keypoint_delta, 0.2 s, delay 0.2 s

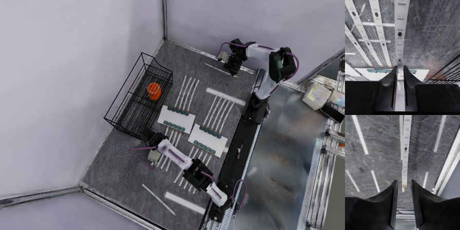R 411 1103 661, -15 99 5, 40 1 92, 23. L -44 1098 209, 7 99 14, -94 2 35, 8. Camera 1142, 1 95 31, 100 -1 0

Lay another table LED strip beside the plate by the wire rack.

R500518501496500496499500505 L498519496512499504497500509
